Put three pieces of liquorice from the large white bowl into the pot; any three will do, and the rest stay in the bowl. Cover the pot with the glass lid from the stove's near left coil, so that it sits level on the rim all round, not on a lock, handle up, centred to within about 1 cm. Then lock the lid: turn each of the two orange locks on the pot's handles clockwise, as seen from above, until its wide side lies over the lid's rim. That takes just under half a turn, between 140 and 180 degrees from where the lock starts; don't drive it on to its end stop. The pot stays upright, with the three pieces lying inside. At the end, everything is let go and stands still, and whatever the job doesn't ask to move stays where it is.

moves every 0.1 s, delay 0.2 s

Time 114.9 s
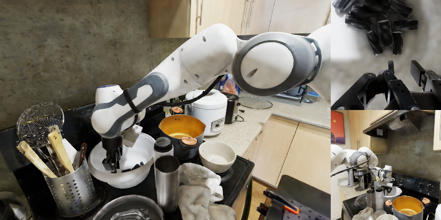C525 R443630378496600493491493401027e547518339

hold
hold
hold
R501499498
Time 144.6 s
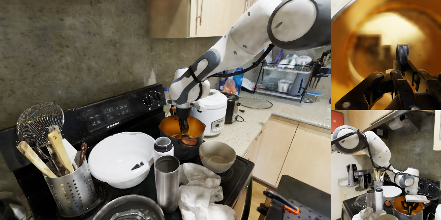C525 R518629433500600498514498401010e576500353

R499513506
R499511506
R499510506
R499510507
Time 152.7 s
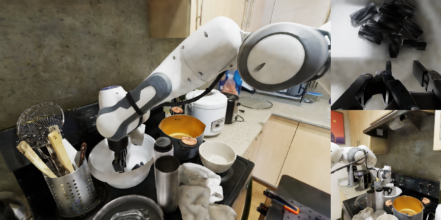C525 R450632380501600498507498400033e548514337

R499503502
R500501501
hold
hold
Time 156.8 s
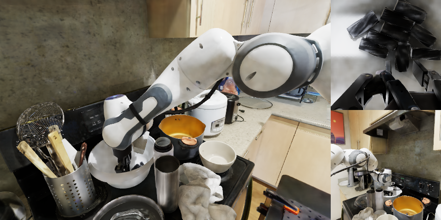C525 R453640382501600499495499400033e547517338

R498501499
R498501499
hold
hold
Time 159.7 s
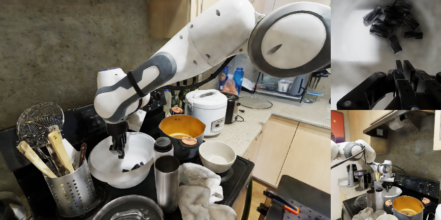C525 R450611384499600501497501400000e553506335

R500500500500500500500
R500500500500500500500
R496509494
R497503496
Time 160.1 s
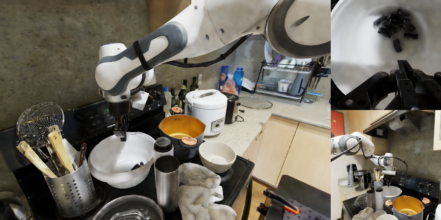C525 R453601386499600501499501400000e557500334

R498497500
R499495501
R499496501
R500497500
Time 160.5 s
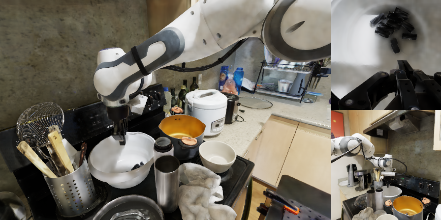C525 R453601385499600500500500400000e556501334

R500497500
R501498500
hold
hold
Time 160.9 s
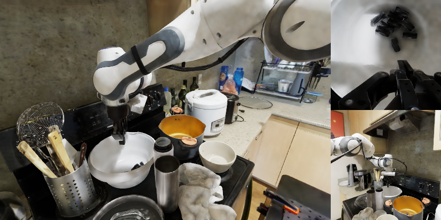C525 R452601386499600501499501400000e556501334

hold
R500514498500496499534
R498529497500492499534
R496540496500488499531
R494550497500485500522
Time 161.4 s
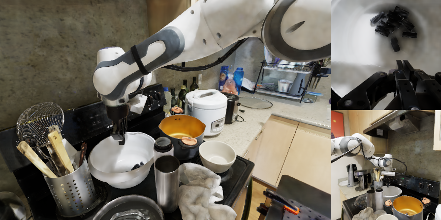C525 R452602385499600500500500400012e556502334

R493553499500484500513
R494550500500484500500
R495536502501487500500
R494529504501489501500
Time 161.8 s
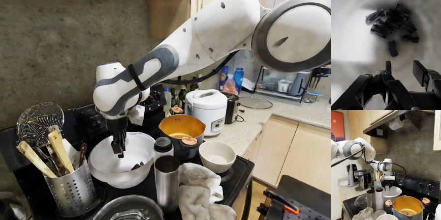C525 R451618382501600499513499401034e552508336

R493523504501490501500
R493521504500490501500
R494520504500491501500
R494519505500492501500
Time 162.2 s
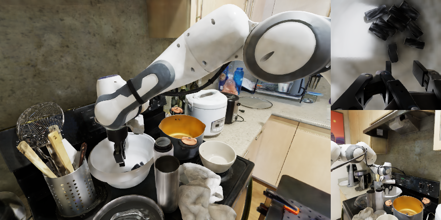C525 R450624382501600499520499402034e550512337

R494517505501492501500
R495516505501493501500
R495515505501493501500
R495514504501493501500
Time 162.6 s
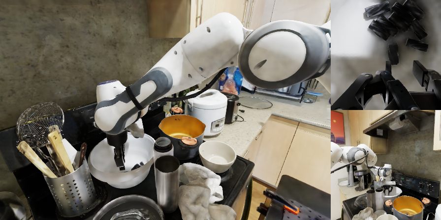C525 R450628381502600499524498403034e549514337

R495513505501494501500
R496510505501495501500
R496507505501495501500
R497505505501496501500
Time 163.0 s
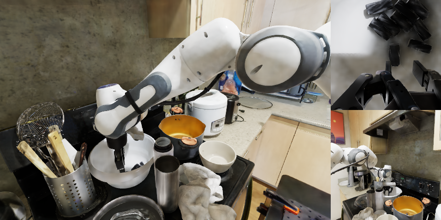C525 R449631381502600499526498403034e548515338

R497504505501496501500
R497504504500496501500
R497504504500496501500
R498504504500497501500
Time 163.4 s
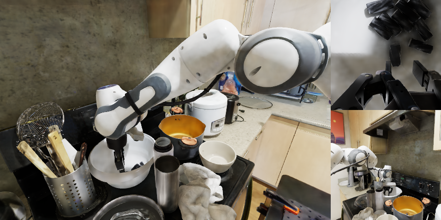C525 R449631382501600499527499404034e548516338

R499504503
R499502502
hold
hold
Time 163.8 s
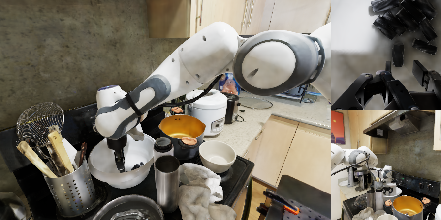C525 R449632383501600499530499404034e548517339

hold
hold
hold
hold
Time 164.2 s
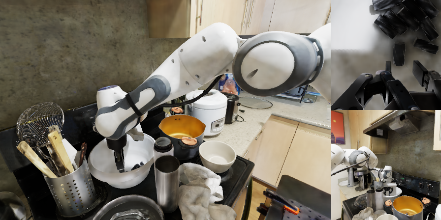C525 R448632383500600499530499405034e548518339

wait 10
R502507500
R503512500
R503517501
R503516501500499500500
R501515502
R499514502
R498513502
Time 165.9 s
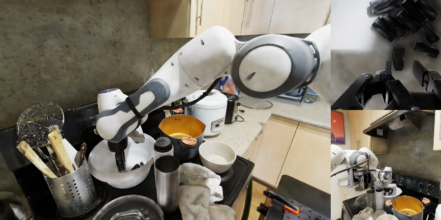C525 R450636382502600498530498404034e547519339

R498510502
R498511502
R498511502
R498509503
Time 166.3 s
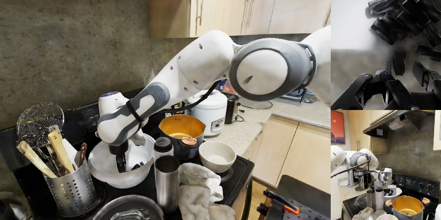C525 R450638382502600498530498404034e547520340

R498507503
R498505503
R498503503
R498503503
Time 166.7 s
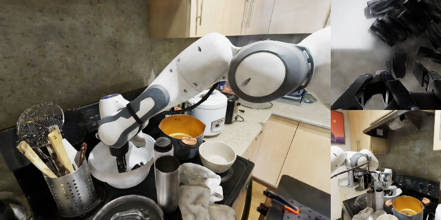C525 R450640382502600498530498405034e546521340

R499503503
R499502502
hold
hold
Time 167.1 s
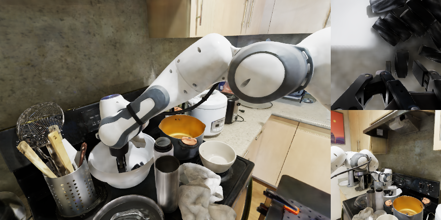C525 R449640383501600499530499405034e546521340

hold
hold
R500499500501500500466
R500499500501500500466
R500499499500500500469
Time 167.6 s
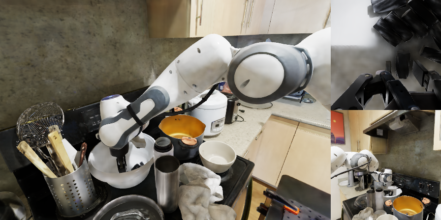C525 R449641383500600499531499405030e546521340

R501500499500501500479
R501500499500501500485
R501500499500501500485
R501500499500501500485
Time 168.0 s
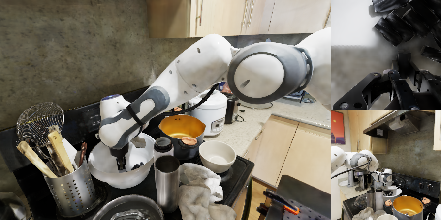C525 R449641383500600499531499405015e546521340

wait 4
R500478498
R500457498
R501437498
R504425496
R507422495
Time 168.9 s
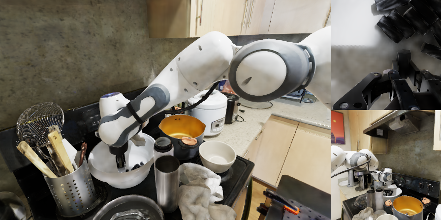C525 R448631384499600501531501405015e548516339

R508424493
R514429496498500498490
R520433499497500498490
R529447505497500498490
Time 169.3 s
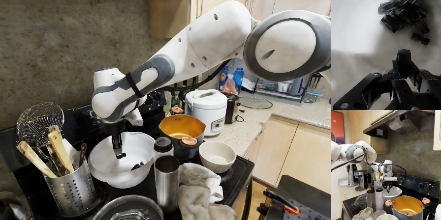C525 R448609385499600502530502405015e553507336

R537459511497500499490
R540471514497499499490
R545483516497499499490
R547490516497498499490
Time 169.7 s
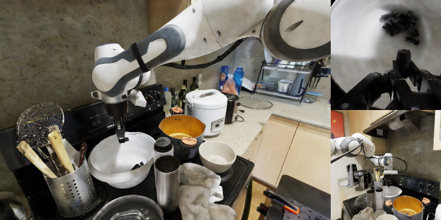C525 R455597389500600502529502404015e558500335

R545494515497498499490
R545495516497497500490
R544496517497497501490
R541496516498497502490
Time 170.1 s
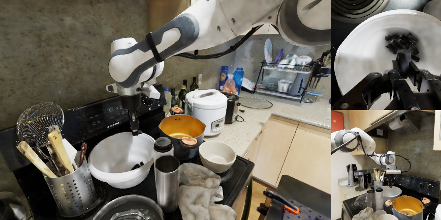C525 R468595395502600501528501404015e565495335

R541496517498498502490
R541496517498498502490
R539496516498497502490
R540496517498497503490
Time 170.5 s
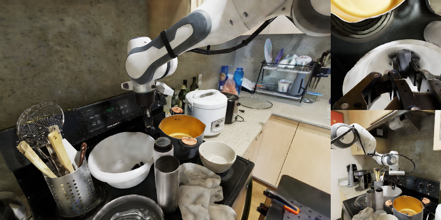C525 R482595403503600500528500404015e571490336

R540496518499497503490
R538496517499497503490
R539495518499497502490
R538495518499497502490
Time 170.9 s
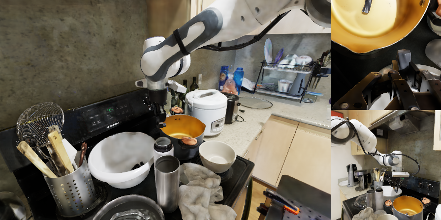C525 R494595410502600500528500404015e576487336

R536495517499497502490
R536499518499498503490
R536503519499498503490
R534506518499497503490
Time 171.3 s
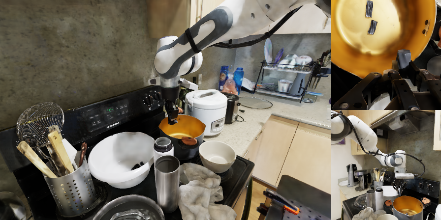C525 R507595416503600500528500404015e581485336

R531515516499497502490
R526524514499497502490
R520527512499497502490
R512535509499497503490
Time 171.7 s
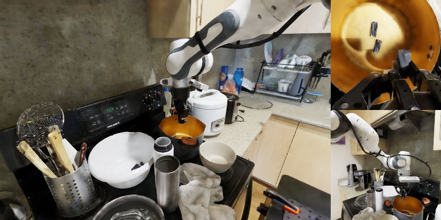C525 R516599421503600500528500404015e583485337

R505542507499497503490
R500544506499497503490
R497547505499497502490
R494547505499498502490
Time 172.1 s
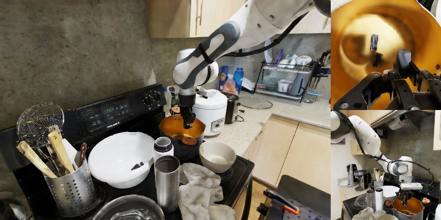C525 R522612423502600500528500404015e582487341

R493544505499498502490
R493533505499498502490
R493528505499498502490
R493523506499498502490
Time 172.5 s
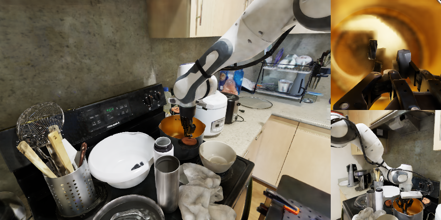C525 R522624423502600500529499404015e579491345

R493520506499498502490
R493518506499498502490
R493516506499498502490
R492514506499498503490
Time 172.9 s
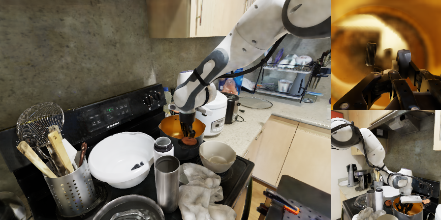C525 R522629422503600500529499404015e578494347

R492513507499498503490
R492512507499498503490
R493512507499498502490
R492510506499498502490
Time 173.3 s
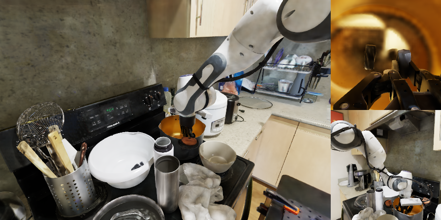C525 R522633422502600500528499404015e577495348

R492508506499498502490
R492505507499498502490
R491503507499498502490
R491502507499498502490
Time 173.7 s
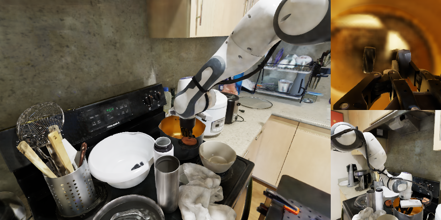C525 R522635422502600500528499404015e576496349

R491502507499498502490
R492502506499498502490
R494502504
R497502502
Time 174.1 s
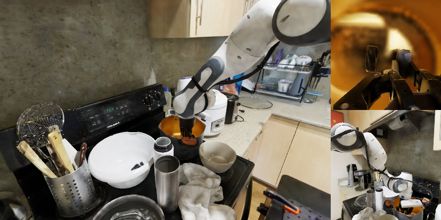C525 R521635424501600500529500404015e576497350

hold
hold
R501498497
R501498497
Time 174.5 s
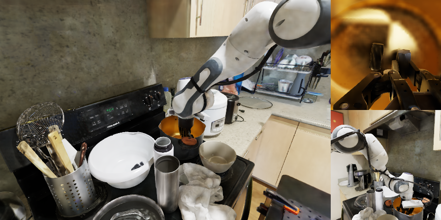C525 R520636425500600500530500405015e576498351

R501498497
R501498498
R501498499
R501498499
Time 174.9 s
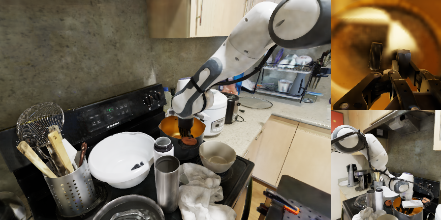C525 R520636424500600499530499405015e576498351

R501498499
R501498499
R501498499
R501498499
R501498499
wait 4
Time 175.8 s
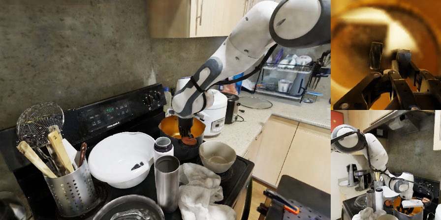C525 R520635424500600499530499405015e576498351

hold
R501501499500500500514
R501500499500500500513
R501500500500500500513
R500500500500500500505
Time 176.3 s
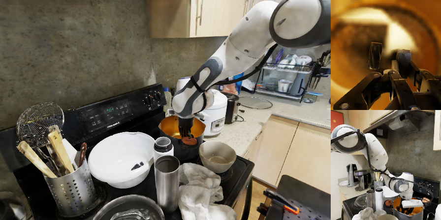C525 R520635424501600499530499405025e576498351

hold
hold
hold
hold
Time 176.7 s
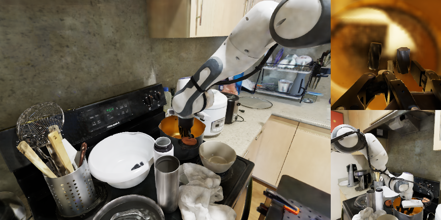C525 R520635424501600499530499405028e576497350

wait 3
R500479500
R500458500
R500439500
R501427500
R501423499
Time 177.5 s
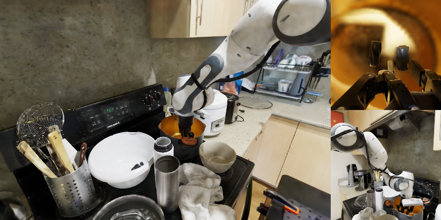C525 R520628424501600499530498405028e578494348

R501425499
R499429496
R496432494
R490436485
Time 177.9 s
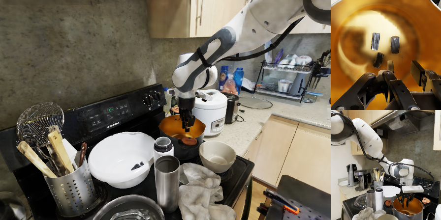C525 R520603423500600499531499405028e584485339

R484440477500502500500
R478452470
R475463465499503500500
R476474467499503500500
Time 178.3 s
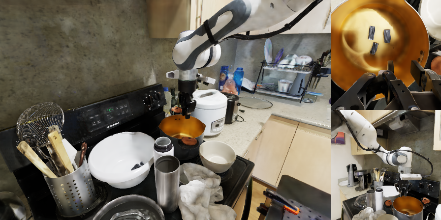C525 R517585416500600498531498405028e588480331

R477485465498503500508
R477492463498503500508
R478496463499503499506
R477498461499503499500
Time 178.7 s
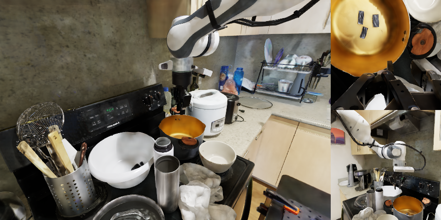C525 R511579407499600496530497405036e589478327

R477499459499504500500
R478499461499504500500
R478499460499504500500
R477499461500503500500
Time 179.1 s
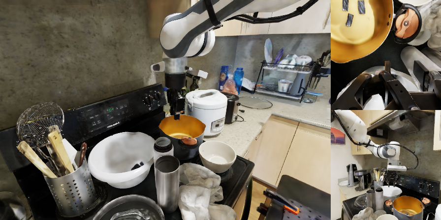C525 R503579393499600494528494404036e589477323

R477500461500503500500
R476500461500503501500
R475500460500504501500
R475500463500504501500
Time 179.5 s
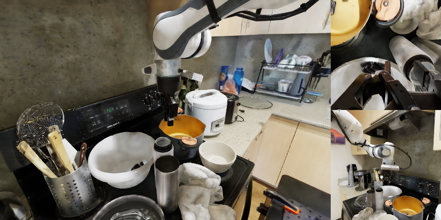C525 R497579380500600492528492404036e589476320

R474500463500504501500
R473500463500504502500
R473501465500504502500
R473501464500504502500
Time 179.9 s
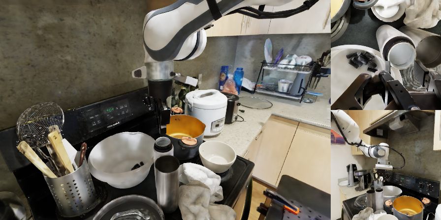C525 R491578369500600490526491404036e589476317

R472501464500504502500
R473501465500504502500
R472502464500504501500
R471503463500504501500
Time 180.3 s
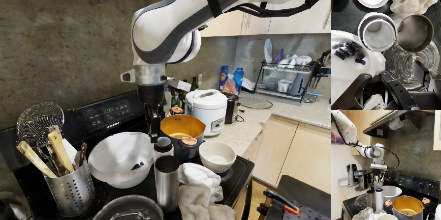C525 R484578355499599489524489404036e588476315

R471504465500504502500
R469511465500503502500
R468517466500504502500
R470522469499504501500
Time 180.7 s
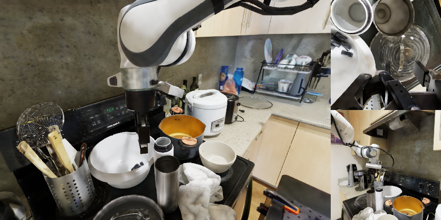C525 R479578345499599488523489403036e586476314

R471531472499504501500
R473537476499503501500
R475540480500503501500
R479545485
